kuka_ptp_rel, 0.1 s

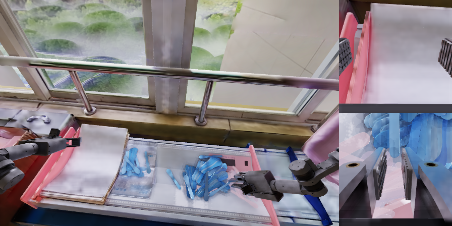R joints -37 53 -20 -113 -7 45 13, 381 -295 20, 39 36 -85, 71 47 53, 16. L joints 90 87 -74 -122 8 73 -37, 479 440 160, 72 1 -69, 0 -100 -1, 81. Torso joints 144. Base. Camera 58 4 747, 72 1 -69, 4 -100 3

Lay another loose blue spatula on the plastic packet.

R: PTP_REL {A1 0.00, A2 0.24, A3 0.00, A4 0.23, A5 0.04, A6 0.00, A7 0.00}
R: GRIP(17.3)
